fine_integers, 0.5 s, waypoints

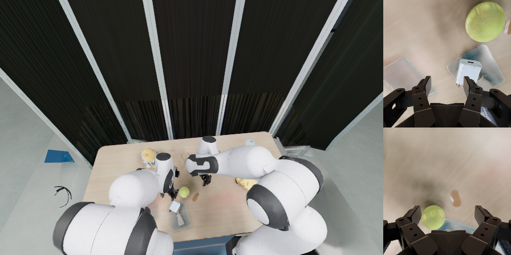R 350 3 121, -22 15 -96, -73 -68 6, 83. L 260 188 102, -24 4 -97, -35 -93 5, 51. Camera -82 46 1112, 65 -1 -76, -2 -100 -1
34997,346,12081,-28082,12271,4038,8297,26006,18771,10200,30577,-5663,-3873,5127

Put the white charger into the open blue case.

35013,342,12069,-28076,12267,4038,8310,23452,14863,6771,29831,-7866,-4334,6030
